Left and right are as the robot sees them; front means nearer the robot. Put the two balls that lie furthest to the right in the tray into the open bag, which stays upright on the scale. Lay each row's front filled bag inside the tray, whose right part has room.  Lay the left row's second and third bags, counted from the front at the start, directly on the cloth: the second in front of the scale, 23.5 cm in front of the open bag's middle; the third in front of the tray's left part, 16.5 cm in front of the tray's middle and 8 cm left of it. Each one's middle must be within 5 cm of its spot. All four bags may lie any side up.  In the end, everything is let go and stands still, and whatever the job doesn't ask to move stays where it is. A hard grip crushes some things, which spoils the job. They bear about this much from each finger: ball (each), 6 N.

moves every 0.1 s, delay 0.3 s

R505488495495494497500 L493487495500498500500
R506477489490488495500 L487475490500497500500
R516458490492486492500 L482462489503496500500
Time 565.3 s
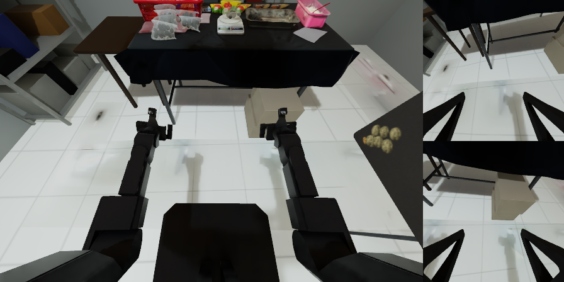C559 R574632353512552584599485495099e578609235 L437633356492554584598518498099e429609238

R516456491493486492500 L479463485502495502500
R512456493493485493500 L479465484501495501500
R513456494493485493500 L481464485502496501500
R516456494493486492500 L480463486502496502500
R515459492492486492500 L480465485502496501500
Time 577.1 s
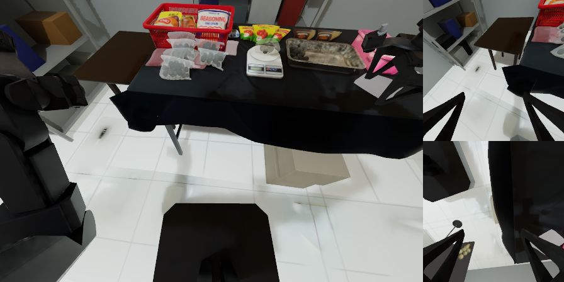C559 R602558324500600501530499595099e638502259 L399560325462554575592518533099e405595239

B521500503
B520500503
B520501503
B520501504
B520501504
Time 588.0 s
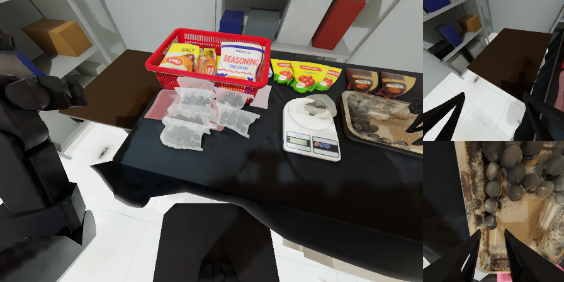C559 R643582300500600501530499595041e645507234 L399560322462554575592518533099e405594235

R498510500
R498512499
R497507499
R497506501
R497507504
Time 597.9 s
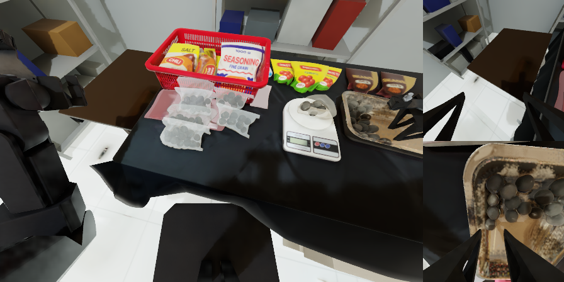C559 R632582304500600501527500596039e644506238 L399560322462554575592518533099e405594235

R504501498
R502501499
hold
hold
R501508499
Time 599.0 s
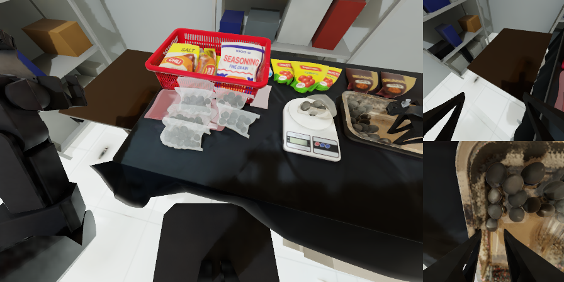C559 R634586302499600500531500595039e645506238 L399560322462554575592518533099e405594235

R499506502
R499507504
R498508505
R497507507
R497506507
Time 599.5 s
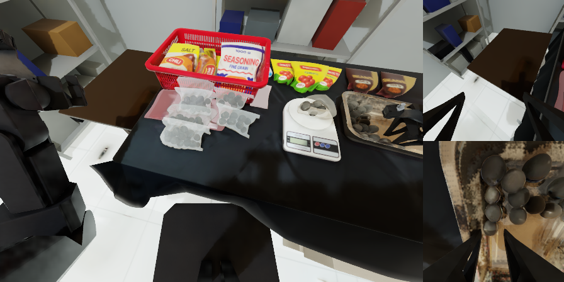C559 R635589302499600501532499595039e645507238 L399560322462554575592518533099e405594235

R498503506
R497501504
R497501504
R496501504
R496501504
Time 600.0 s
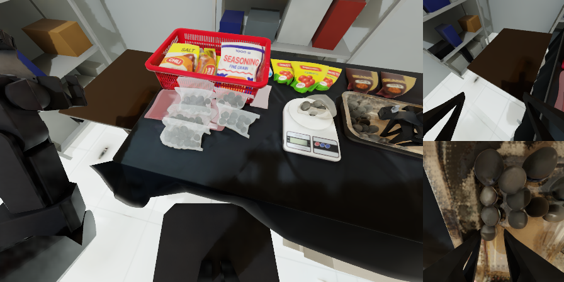C559 R636592303499600501532499595039e644507240 L399560322462554575592518533099e405594235

R497501503
hold
hold
hold
hold
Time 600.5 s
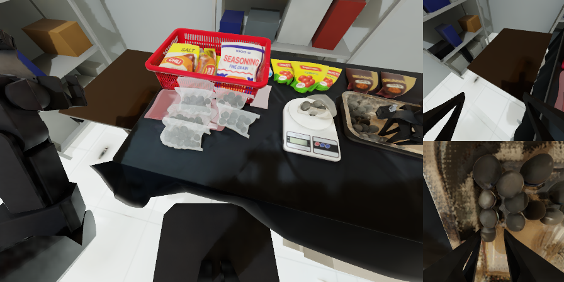C559 R635592304499600501531499595039e644507241 L399560322462554575592518533099e405594235

R500500500500499500486
R500500500500499500486
R500500500500500500491
R499500500
hold
hold
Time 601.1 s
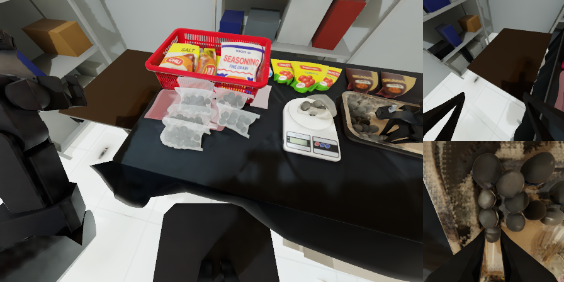C559 R635592304500600501530499595025e644507241 L399560322462554575592518533099e405594235

R499481505
R498461510
R489455522503500499500
R477460528504500499500
R467475523502497500500
R464485518502496500500
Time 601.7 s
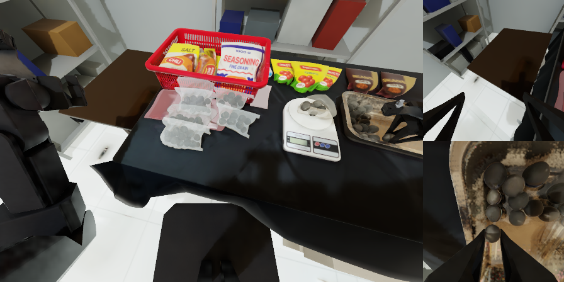C559 R634585304499600497530503595025e644506242 L399560322462554575592518533099e405594235

R468490513501496500500
R467490513501496500500
R466489515501497500500
R466489514501496500500
R467490515502496500500
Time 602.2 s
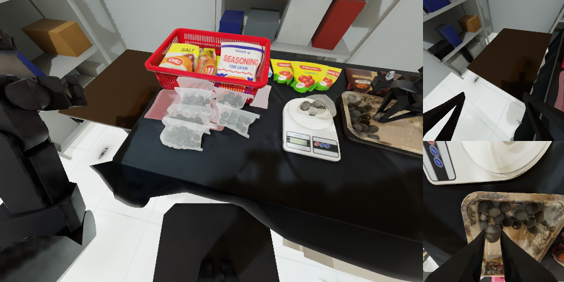C559 R619575315499600499530501595025e641502250 L399560322462554575592518533099e405594235

R466491515502497500500
R468491514501497500500
R467493515501497500500
R469494515
R471495513
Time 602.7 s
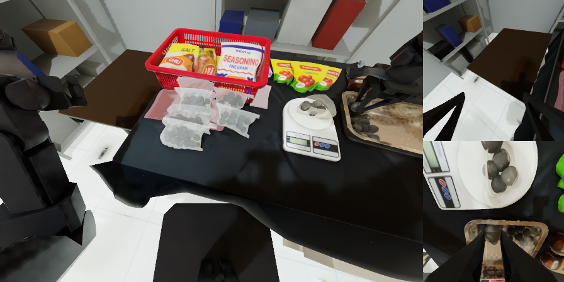C559 R605573321499600500528501596025e637500259 L399560322462554575592518533099e405594235

R480497507
R485500505
R487503505
R485504505
R487505504
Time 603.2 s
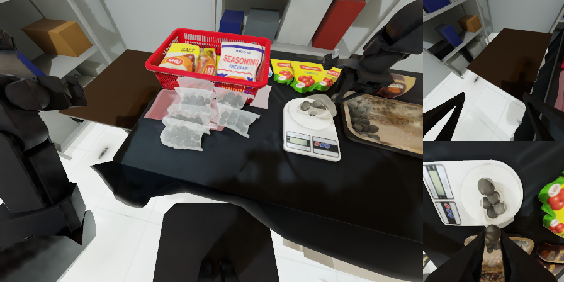C559 R593571328499600501527500596025e632498268 L399560322462554575592518533099e405594235

R492503503
R496504501
R498506501
R499508500
R499508500
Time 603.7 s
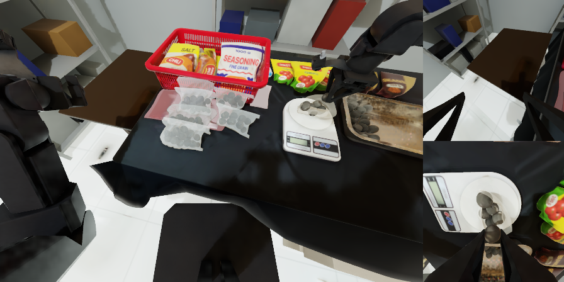C559 R588573330499600500526500597025e629498272 L399560322462554575592518533099e405594235

R499506500
R499503500
hold
hold
hold
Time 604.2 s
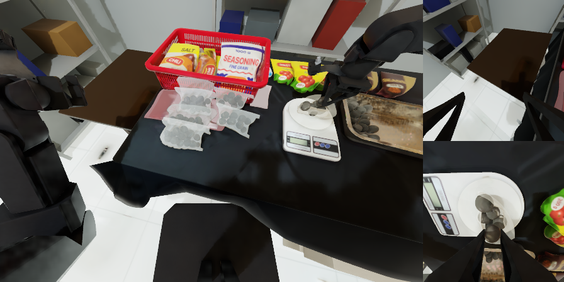C559 R588577330499600500526500597025e629499273 L399560322462554575592518533099e405594235

hold
hold
R500499501500500500515
R500499501500500500515
R500499500500500500510
R500499500
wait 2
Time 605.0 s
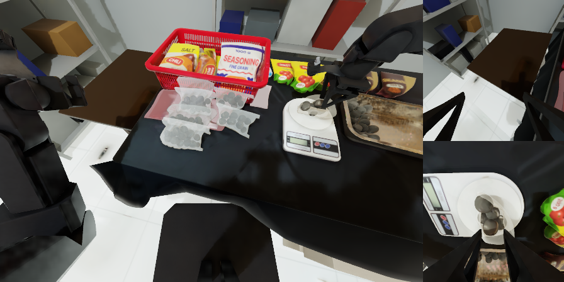C559 R588577330500600500526500597038e629499273 L399560322462554575592518533099e405594235

hold
R490482498
R481465495500499500500
R468470494502496500500
R461484493502495500500
R459497487499495500500
R460499486499495500540
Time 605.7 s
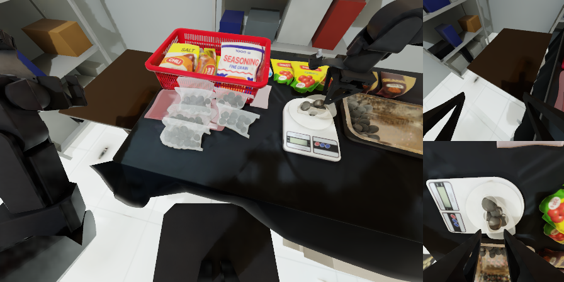C559 R583568330500600501528500596038e628497274 L399560322462554575592518533099e405594235

R461499486500495500540
R461498487500496501539
R461499486499496501520
R461500486499496500509e479489518
R461499487500495500500e477488518
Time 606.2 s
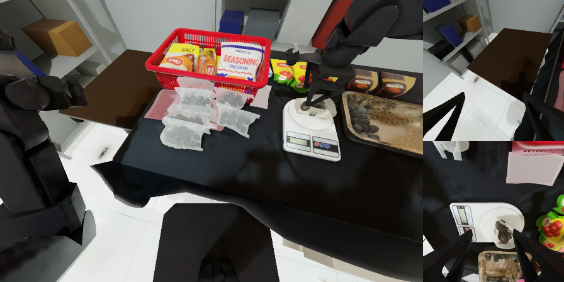C559 R564567326500600501524499597081e622493280 L399560322462554575592518533099e405594235

R463499486500495499500
R464499487500496500500
R464499487500496500500
R462500486499496500500
R461500486499496500500
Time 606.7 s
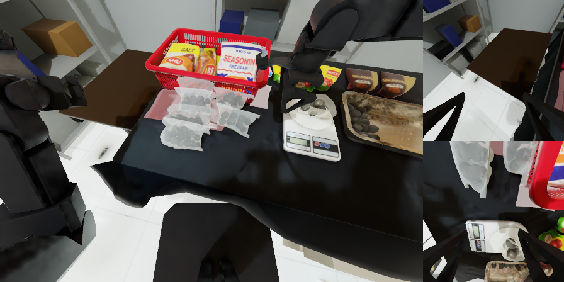C559 R548567322499600500522500598089e613490288 L399560322462554575592518533099e405594235

R463501487500496500500
R463502486499496500500e467492517
R463503485498497500500e465493516
R464503487500496499500
R465503487500497499500
